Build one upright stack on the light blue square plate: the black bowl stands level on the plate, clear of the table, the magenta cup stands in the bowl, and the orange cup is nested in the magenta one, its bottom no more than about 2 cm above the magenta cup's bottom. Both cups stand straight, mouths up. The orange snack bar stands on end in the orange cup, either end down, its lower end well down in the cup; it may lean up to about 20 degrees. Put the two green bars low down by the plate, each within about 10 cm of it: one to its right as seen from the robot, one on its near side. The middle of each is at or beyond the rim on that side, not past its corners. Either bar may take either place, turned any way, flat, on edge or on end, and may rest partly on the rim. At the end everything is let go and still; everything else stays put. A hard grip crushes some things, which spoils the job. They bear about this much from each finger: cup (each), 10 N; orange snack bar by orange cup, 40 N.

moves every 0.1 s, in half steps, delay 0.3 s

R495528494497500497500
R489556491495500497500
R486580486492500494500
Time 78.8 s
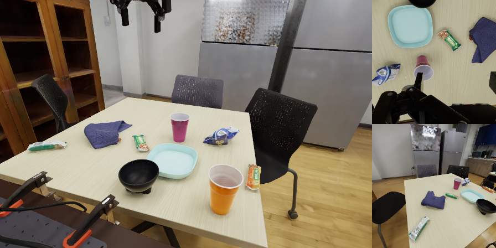C526 R470500381494597525406486530087e419411261

R484594484489502491500
R486598483491502489500
R486596483491502489500
R486594480491504489500
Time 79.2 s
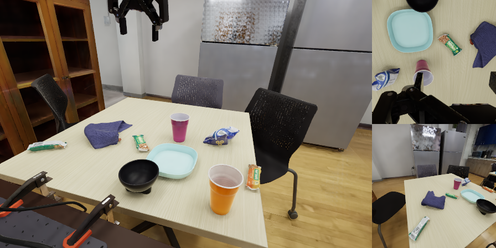C526 R468509379495597522405488529087e420411263

R488592479491504489500
R489592481491504489500
R489592481491504489500
R492592481491504489460
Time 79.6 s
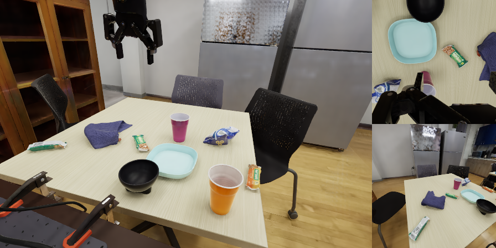C526 R465521377498598518405493530087e420410267

R492594481491504489460
R492594481491504489460
R492594481491504489460
R492594481491502489468
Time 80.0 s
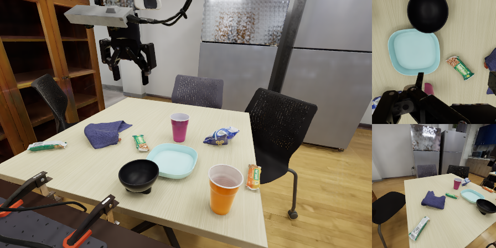C526 R462536374502599512405498530075e422410275

R490594482491502489477
R490594482491502489487
R489594483492504491500
R489594483492504491500
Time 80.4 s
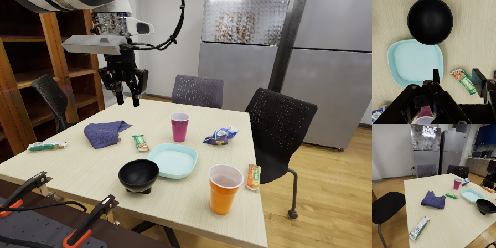C526 R460550372507599507405505530039e424411284

R487596485492504491500
R487596485491504492500
R486596486492504494500
R493568495495504497500
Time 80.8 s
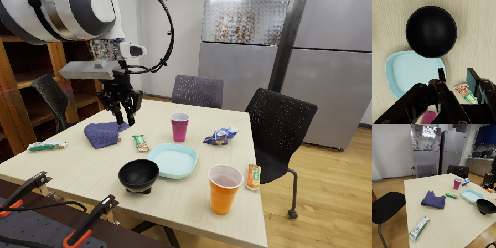C526 R457564369512599502405511530035e428413295

R498564501496504495500
R500558503496502495500
R497556503496502493500
R498542504498502494500
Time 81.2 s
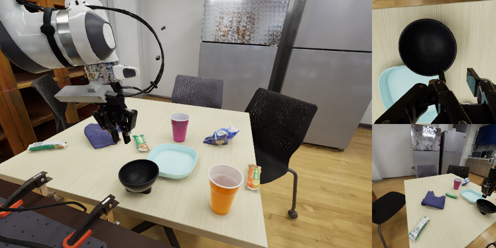C526 R455574366514599498406514530035e432416305

R497538505
R500532506499502496500
R501528504
R501526504
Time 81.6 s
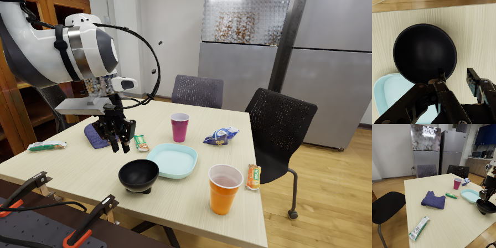C526 R454582365516599496406517530035e434420313

R501524504499502496500
R501522504
R501522504
R501520504
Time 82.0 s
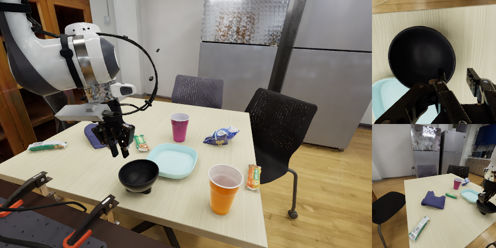C526 R453586364517598495406518530035e434422317

R504516505
R505510506
R505504506
R504500507
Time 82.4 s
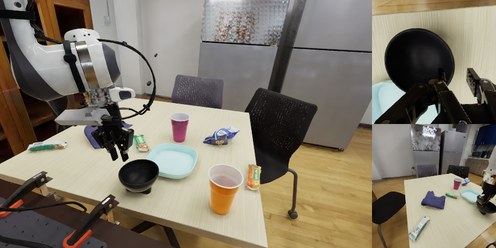C526 R452588364518598494406519530035e433424320

R504500507
R504500505
R504500505
hold
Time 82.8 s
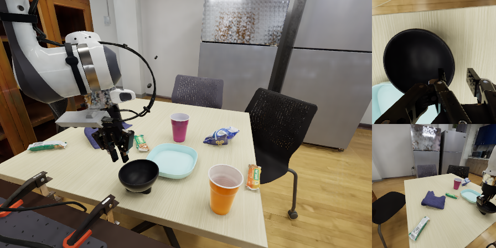C526 R452589364518598494406519530035e433425321

hold
hold
hold
hold
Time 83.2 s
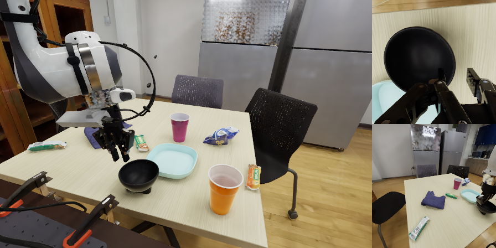C526 R453589365519598495407519530035e433425322

R502518499
R503534497
R507550496
R509562495
R509558498
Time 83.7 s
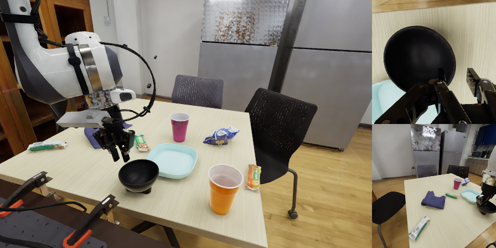C526 R453590365519598495407519530035e433426323

R508552501
R505534503
R504520505
R501508504499500498465
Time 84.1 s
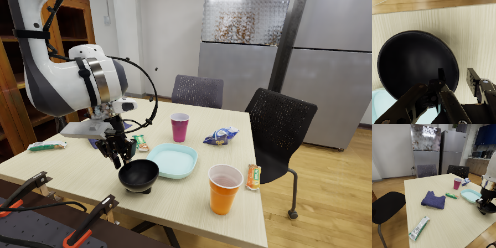C526 R454598363518598495407519531035e432431330

R501502504499500498465
R501498502499500498467
R500498500499500498476
R500498497499500498486
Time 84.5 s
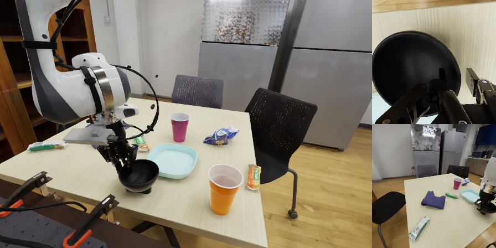C526 R455601364519598494407520530023e432434333

R500498497499500498493
R500480497497500500494
R500460497497500500494
R505430503
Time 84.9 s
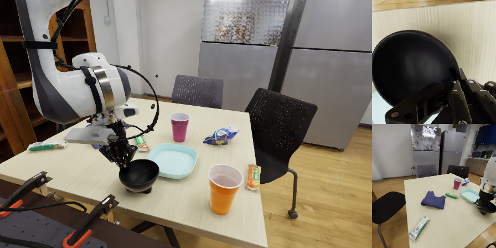C526 R455601364519598495407520530006e432434333

R512404508
R528406521
R540416529
R551440538
R554460546
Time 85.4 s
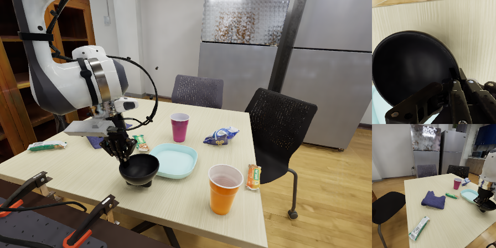C526 R455593368520598494407521531006e434430328

R558478556
R557488562
R557498567
R557508567
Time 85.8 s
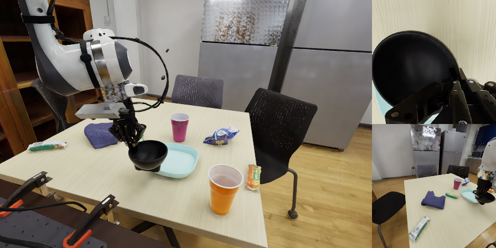C526 R462586375520598495407521532006e436426322

R556518570
R554524567
R541522549
R531534537
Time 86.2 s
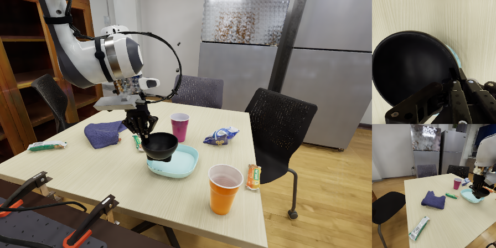C526 R470585385521598495408521532006e439429324

R525540526497498505494
R518538519497498505494
R513540512
R509538508
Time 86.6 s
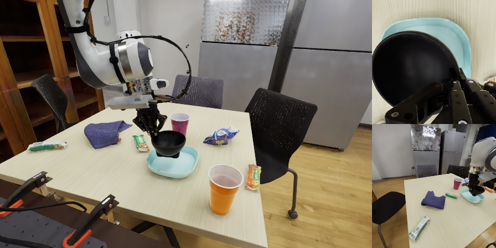C526 R476588392521598495408522531006e442433329

R508534506
R507530505
R507524505
R507522505
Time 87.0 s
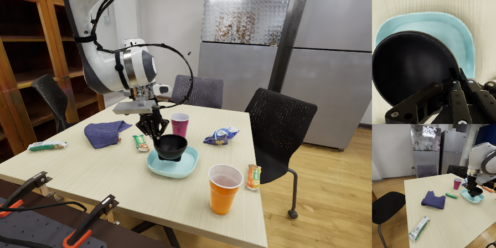C526 R476593393521598493407522531006e444437332

R507522505
R507524505
R507522505
R507516505
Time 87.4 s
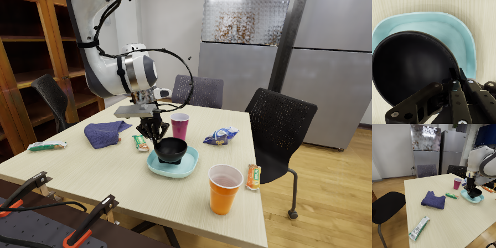C526 R477595393520598492407522531006e444439334

R507512505
R507508505
R507506505
R505504503
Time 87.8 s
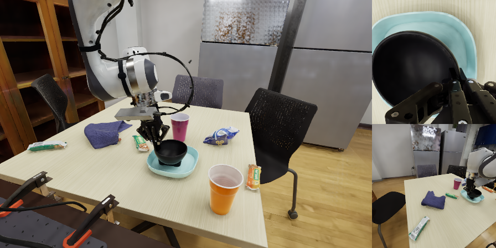C526 R477598393520598492407521531006e445441335

R504504502
R503504500
hold
hold
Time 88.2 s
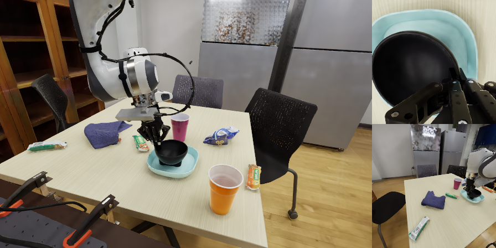C526 R477598394520598493407521531006e445441335

hold
hold
hold
hold
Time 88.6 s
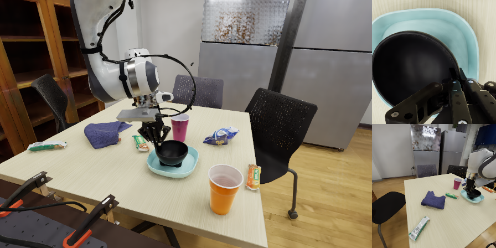C526 R477598394519598494407520530006e445442335

hold
R497498500500500500524
R497498500500500500524
R498498501500500500523
R498498501500500500515
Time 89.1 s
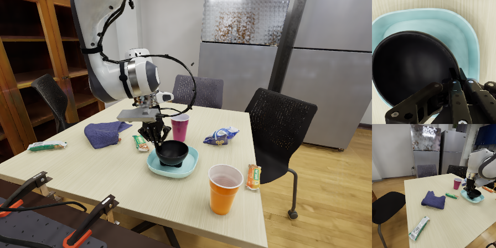C526 R478598394519598494407520530006e445442335

R491470502500502500506
R484442503501504502500
R461428504501512502500
R443422498500518503500
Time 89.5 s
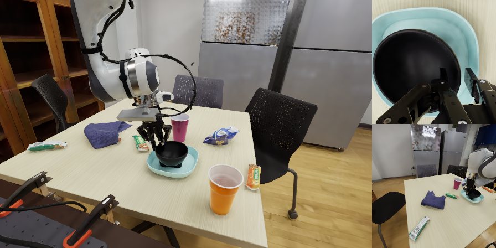C526 R477598394519598494407520530029e445441335

R422440488498522501500
R406462482498524501500
R400480480496524501500
R395490481496524501500
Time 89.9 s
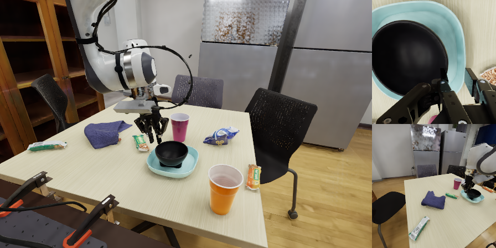C526 R473592398517599497408517535029e443438333

R398492484496526501500
R402490486497526500500
R405488486497526500500
R407488486497526500500
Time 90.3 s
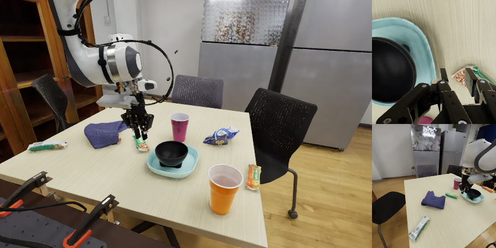C526 R457590400513599496411513544029e438435332

R407488486497526500500
R407488486497526497500
R407488486497526497500
R406488488497526497500
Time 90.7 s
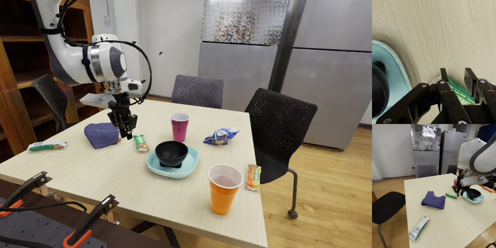C526 R444590401511599496415511552029e433435333

R406490488497526500500
R409490488497526500500
R412492488497526500500
R413494490496526498500
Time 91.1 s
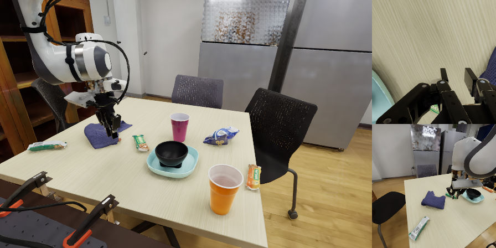C526 R430590403509600497421509561029e427435334

R411496491496526498538
R410496495497526497538
R409498498497524497536
R409500501497524497527
